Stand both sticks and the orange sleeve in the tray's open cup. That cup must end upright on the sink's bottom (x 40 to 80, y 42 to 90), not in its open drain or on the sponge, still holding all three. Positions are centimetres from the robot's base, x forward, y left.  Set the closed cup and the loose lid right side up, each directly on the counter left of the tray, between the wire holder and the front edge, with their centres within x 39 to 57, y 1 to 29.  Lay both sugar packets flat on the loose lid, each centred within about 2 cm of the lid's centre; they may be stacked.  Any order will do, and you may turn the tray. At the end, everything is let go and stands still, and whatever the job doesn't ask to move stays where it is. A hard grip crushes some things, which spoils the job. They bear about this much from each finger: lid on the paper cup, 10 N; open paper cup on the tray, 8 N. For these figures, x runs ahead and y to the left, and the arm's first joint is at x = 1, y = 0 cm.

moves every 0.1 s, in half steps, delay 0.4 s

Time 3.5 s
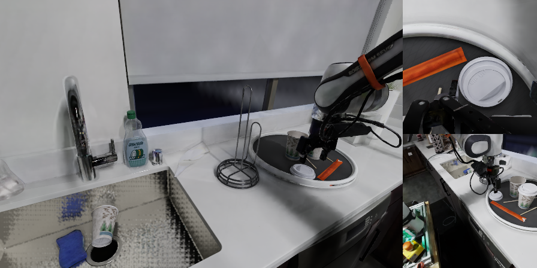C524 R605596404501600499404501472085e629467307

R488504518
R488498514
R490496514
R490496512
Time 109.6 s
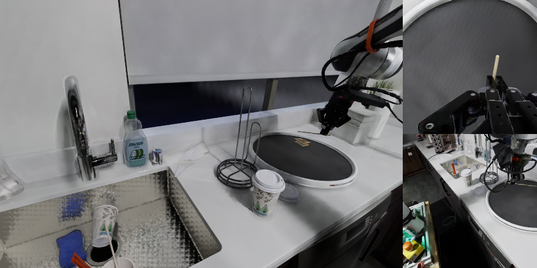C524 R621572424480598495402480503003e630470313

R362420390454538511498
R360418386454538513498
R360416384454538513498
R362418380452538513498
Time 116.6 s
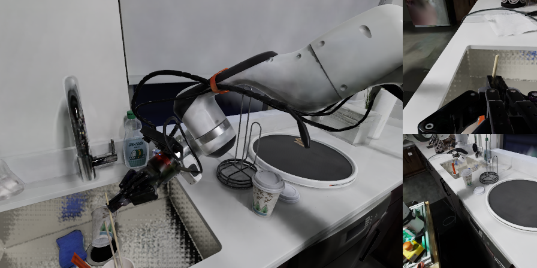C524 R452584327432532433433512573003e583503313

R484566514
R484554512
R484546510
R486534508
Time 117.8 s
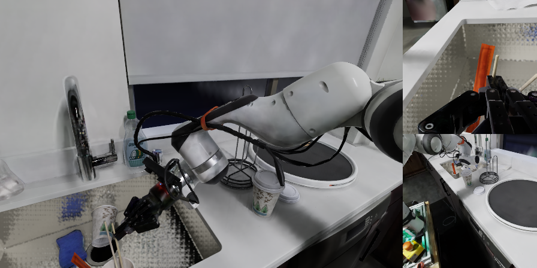C524 R452607329433532433433512573004e578519317

R510490518498498502508
R526470530
R541452537
R556438535506496494500
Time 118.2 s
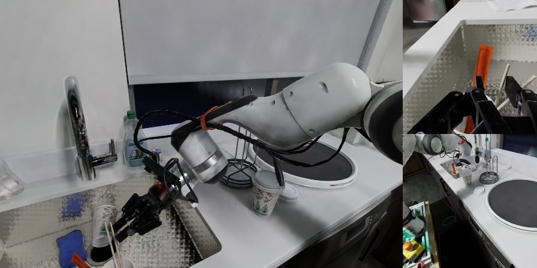C524 R451607330432532433433512573035e578520317

R566428529514494486500
R578422513528492472500
R586418499539492459500
R590420493551494449500
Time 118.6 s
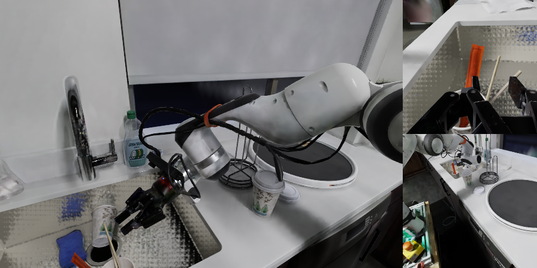C524 R452605336431531435435511575039e579519319

R592420489555498445500
R596422489557500445500
R602424491557500447500
R596440495547502455500
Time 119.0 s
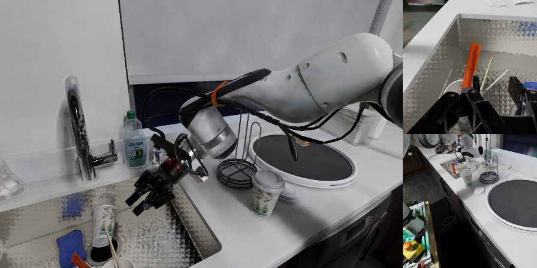C524 R459596342436546438433506574039e583508317

R588452497537502463500
R572474497524504476500
R558490499512504484500
R546500499506504490500
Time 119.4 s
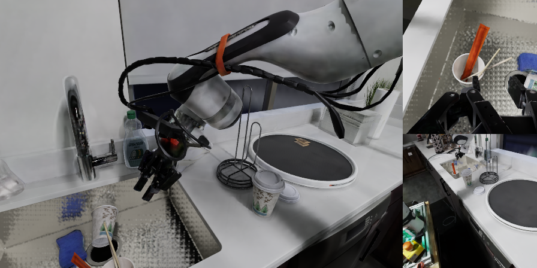C524 R466584342453576455431501573039e585491304

R540504501502504492500
R536502499502504492500
R532498498502504494500
R526494494502502494500
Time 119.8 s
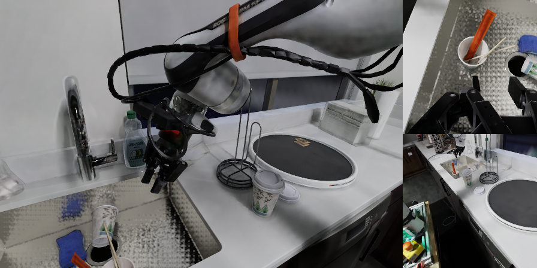C524 R472579341461585465431499573039e588483298

R520494492
R512496494
R506498498
hold
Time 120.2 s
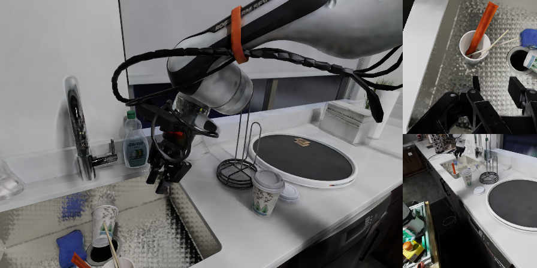C524 R474580342463586466432500573039e589482297

R498504502
R496504502
R494502502
R494502502
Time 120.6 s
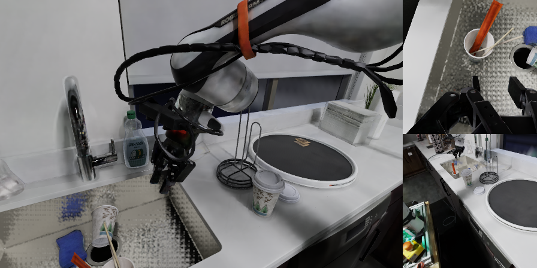C524 R477579341464587466432500574039e590480296

R494502502
R494502502
R494502502
R494502502
R494502502
R494502502
R494502502
R494502502
R494502502
R496502502
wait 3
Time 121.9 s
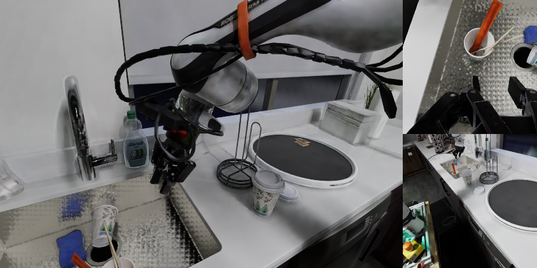C524 R477579341464587466432500574039e590481296

hold
hold
R514488502500494500540
R524478506500488500540
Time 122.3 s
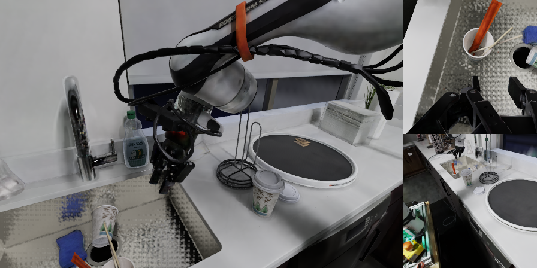C524 R476579341464587467432500574039e590481296

R554450511500474500540
R582424515500460498535
R616394522500446498527
R638374528500438498519
R657376536498438500510
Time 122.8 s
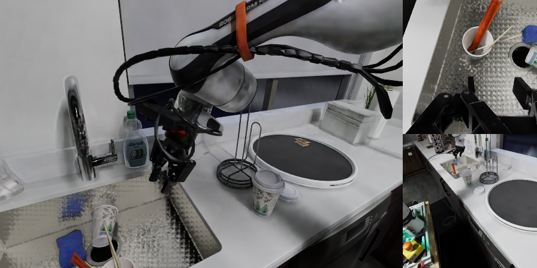C524 R477579342465588467430499572054e590481296

R663388542498440500500
R669412550498446500500
R673432556498450500500
R673444560498454500500
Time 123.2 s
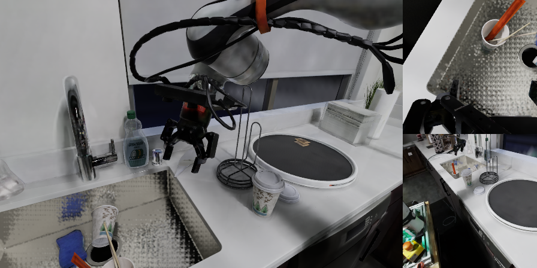C524 R491567347476589461415500552084e596477299

R673450562498456500500
R673448562496458500500
R673446562496458500500
R665454568498460502500
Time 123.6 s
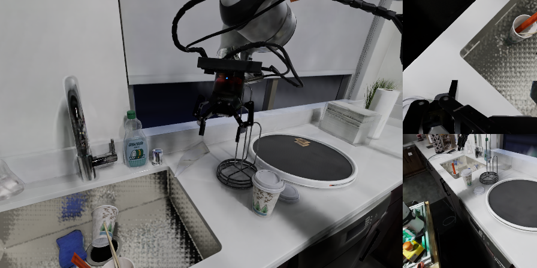C524 R515554358487589457404500528085e605473301

R659462574500460502500
R645484586506464504500
R633504596510468504500
R620526608514472504500
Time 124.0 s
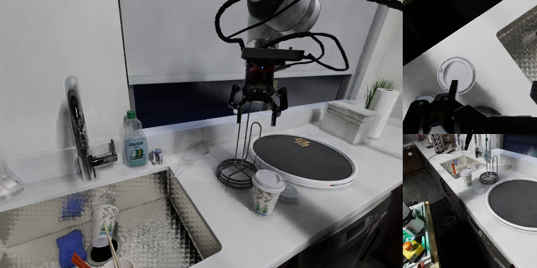C524 R540548370497590456400501509085e611471304

R610544622516474504500
R602560635520476506500
R598566643522476506500
R598568645522476506500
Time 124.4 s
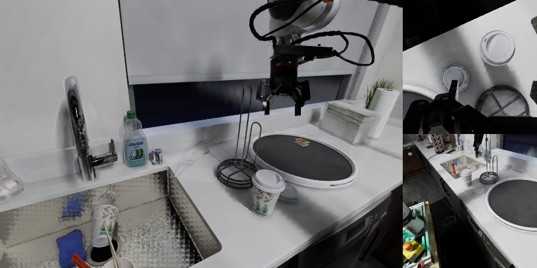C524 R563546385503592461400500493085e615471307

R598564645522476506500
R600562645524478506500
R600560643526480506500
R602560639528482508500
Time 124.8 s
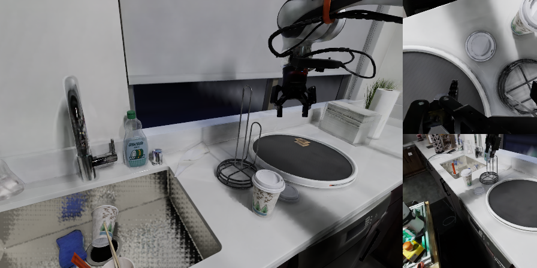C524 R579555405505596471401500483085e617474313

R604558635528482508500
R604558631528484512500
R602558629530484514500
R600560627530486516500
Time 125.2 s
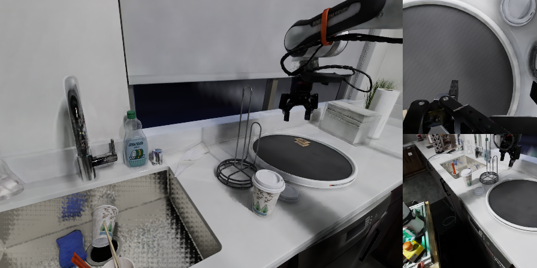C524 R595565427504599485403500474085e618479321

R598560627530486516500
R594562625530486516500
R590562627530486516500
R578566613530488516500
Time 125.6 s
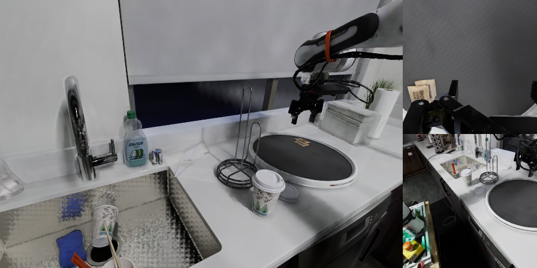C524 R612574446501600501405501468085e622485328

R565568601528488514500
R541572575526490514500
R521574558522492512500
R503568538520494510500
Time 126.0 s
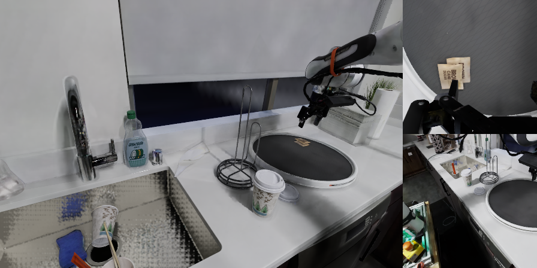C524 R628583464495599516407501463085e628492336

R496560526516496510500
R494544516514496508500
R498532508510496506500
R500516502508498506500
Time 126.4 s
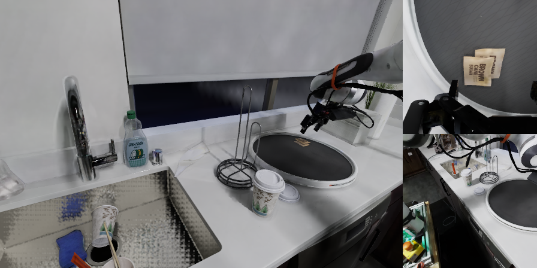C524 R636595474489596527408501461085e633500342

R502504498504498504500
R502498494
R502496494
R502496494
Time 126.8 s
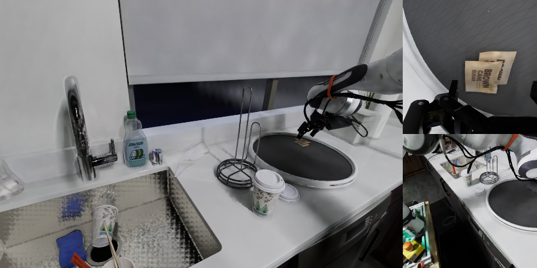C524 R635603477487594533408501460085e634505344

R502496494
R502498492
R502498492
R500496492
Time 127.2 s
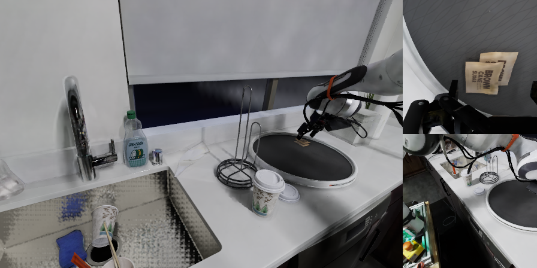C524 R635603478486593533408501460085e634505344

R498494492
R498494494
R498494494
R500498496
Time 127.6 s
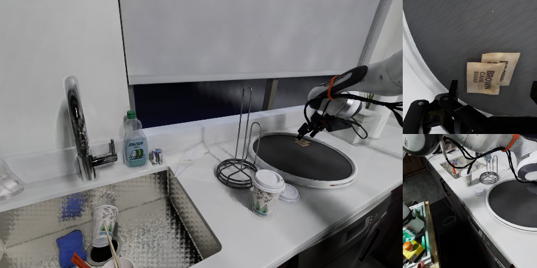C524 R635604478485593534409500459085e635505344

hold
hold
hold
hold
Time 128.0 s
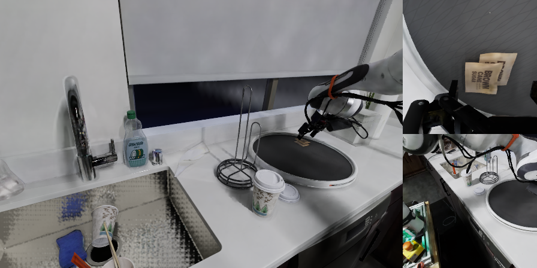C524 R635603477485593534409500459085e635504344

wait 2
R500504506500500500493
R498508510500500500493
R498518518500502500500
R496526526
R496534532502506500500
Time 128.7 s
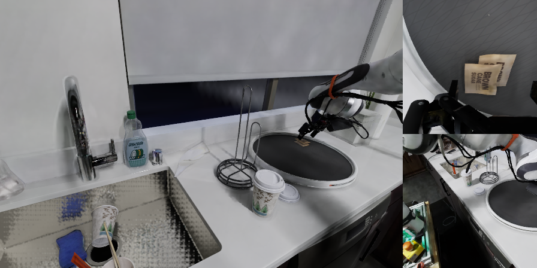C524 R635603476485593534409500459084e635504343

R497538540502506500500
R499538540502506500500
R499536538502506500500
R500534534502506500500
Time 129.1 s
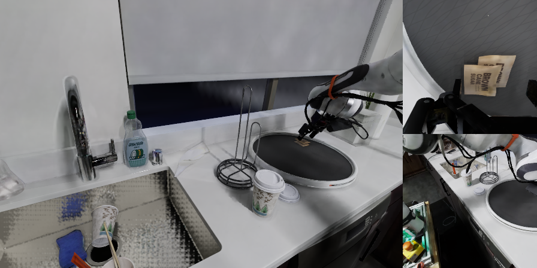C524 R635604476485593533409500459078e635504344

R500532530
R500528528
R500524526
R500518524
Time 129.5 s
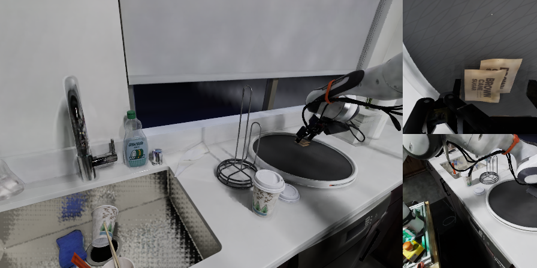C524 R634608478485593534408500460078e634508345

R500514522
R500510520500504502489
R500506520500504502489
R500506518500504500480
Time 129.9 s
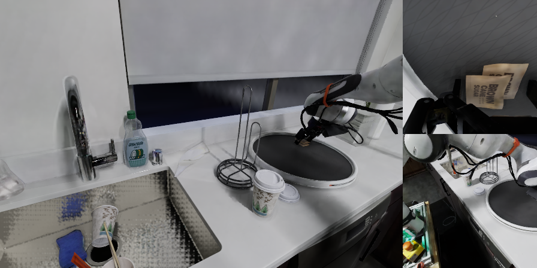C524 R634611479486593534408500460078e634511346

R500508514500504500489
R500508514498504500467
R500510510498504500476
R502510510498504500477
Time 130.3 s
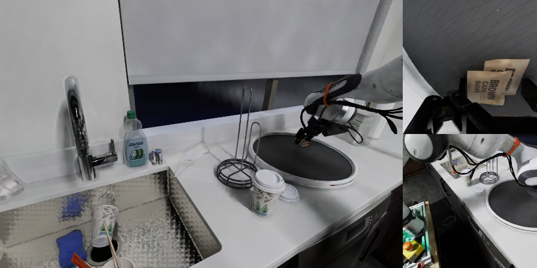C524 R634610480485593535408500460067e635511346

R502512508498504500485
R502504508498504500486
R502496508498504500487
R502464508498504500487
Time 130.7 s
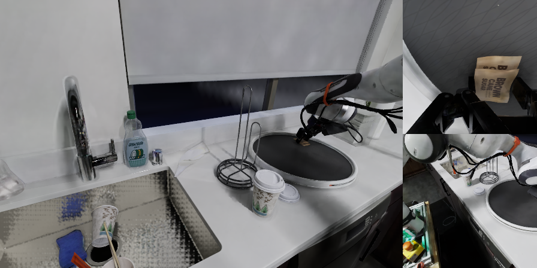C524 R634609481485592535408500460047e635511346

R502434508
R502418506
R504414500494502500490
R506442494492502498490
R508470492492502496490
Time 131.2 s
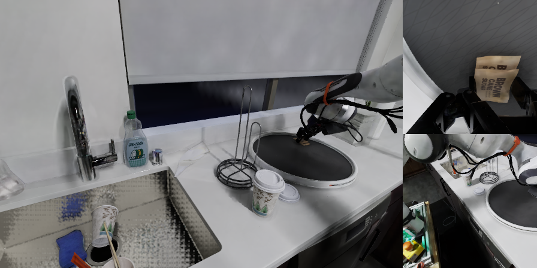C524 R634607481485592536408501461046e635510346

R508494492492504496490
R508508492492504496490
R508510492492504496490
R508508492492504496490
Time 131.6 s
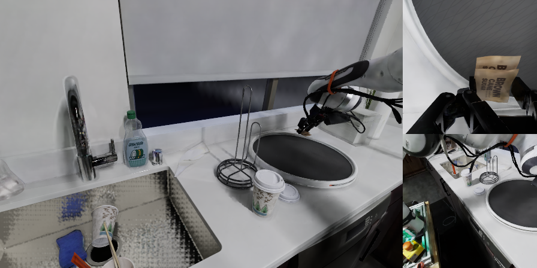C524 R633595483483591538408500460046e635506344

R508506496494502496490
R504502500
hold
R498498506
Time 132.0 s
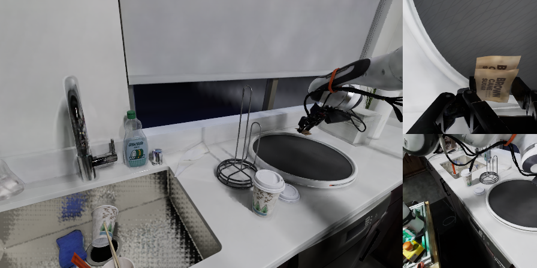C524 R634595482484592536408499461046e635505344

R496498506
R498502506
R500504506
R502504504
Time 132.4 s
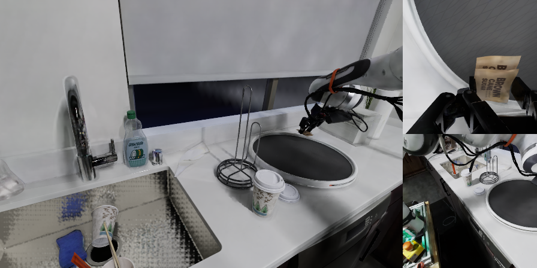C524 R635595481485593534408500462046e635505344

R502504504
hold
hold
hold
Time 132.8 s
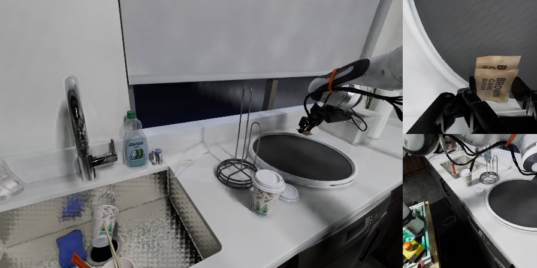C524 R634595482486593534408500462046e635505344

hold
hold
R494498486500498500490
R486496472500494500490
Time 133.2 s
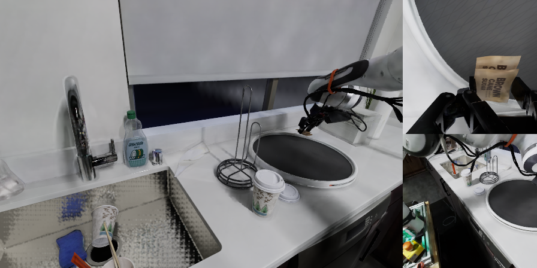C524 R634596482486593535408500462046e635506344

R465490440500486500490
R447484407500476500490
R426474367500466500490
R412466335502460502490
R403466313502456502490
R403470297502454502490
R403480291502452502490
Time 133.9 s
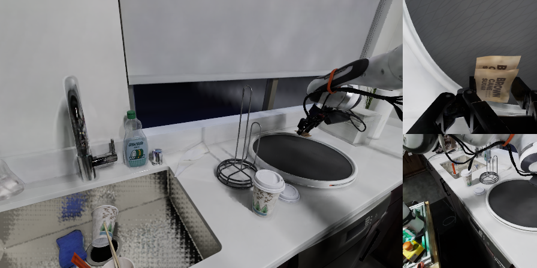C524 R631596478485593533410500456046e634502342

R407490289502450502490
R411496291504448502490
R415500295506448500490
R417500299506448500490
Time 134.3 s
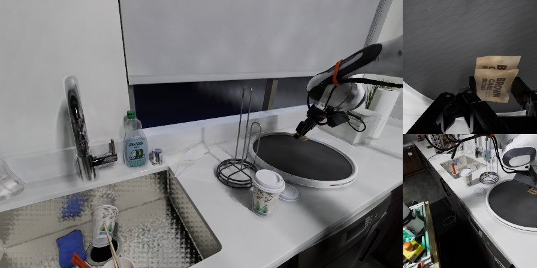C524 R617594459477593528421499439046e632487332

R421498303508448500490
R423500311508450500490
R427500317508452498490
R438508333510460498490
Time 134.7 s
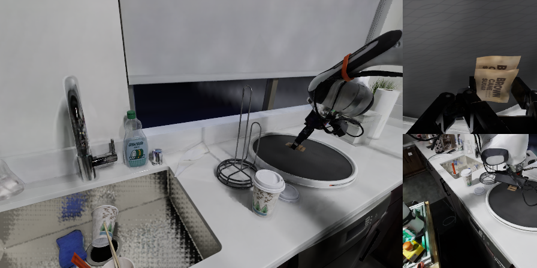C524 R601595434470593520439497421046e632475320

R442514349510466498490
R454522371510478498490
R462530389510486496490
R477534410510492496490
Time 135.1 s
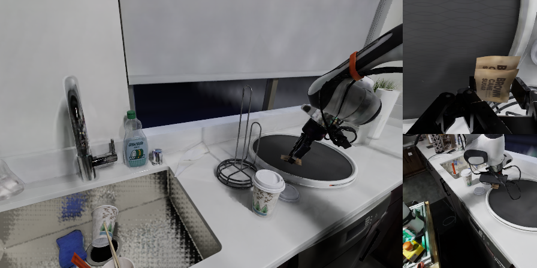C524 R587597410464593511460496408046e631468311

R485536426508494496490
R499532444508496498490
R507530460508498498490
R514526474508498496490
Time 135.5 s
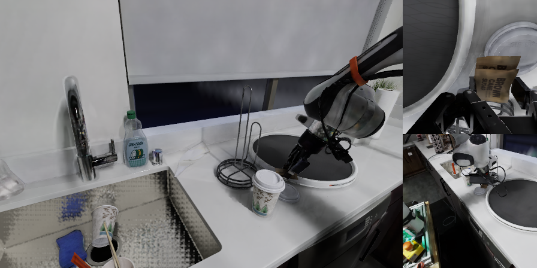C524 R577602393463593508470496405046e629466306

R514522480508498496490
R512516486508498496490
R510510486508498496490
R510504488508498496490
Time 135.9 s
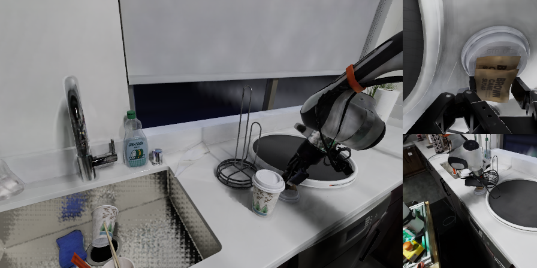C524 R575606386462592508471496404046e628466305

R510502488508498496490
R510502488508498496490
R510502486508498496490
R510502486506498498490
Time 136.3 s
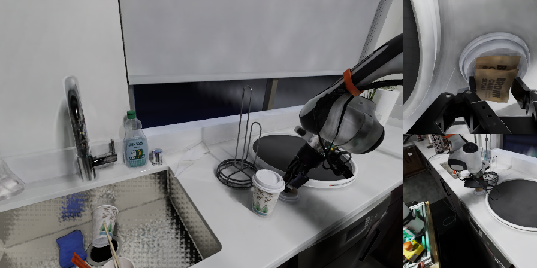C524 R575609385463592508471496404046e627467306

R508498488
R508494494
R506494496
R506494496
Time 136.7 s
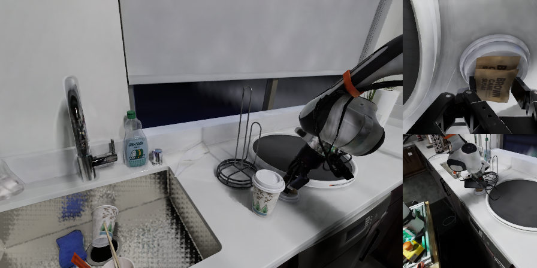C524 R576609385464593510471499404046e627467306

R502494498
R500494500
R498496500
R496498500
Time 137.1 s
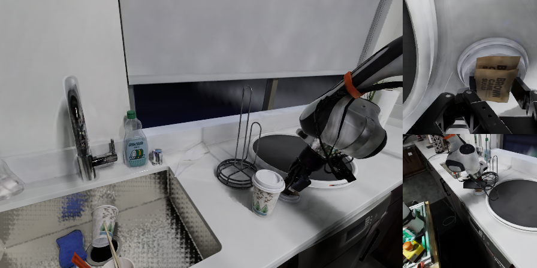C524 R576610384464593511472500404046e627466306

hold
hold
hold
hold
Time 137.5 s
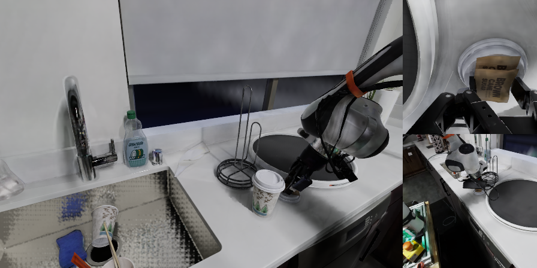C524 R577609384464593511472501404046e628466305

R500500500498500500521
R500498500498500500521
R500500500498500500521
R498500500498500500512
R498490500
R498480500
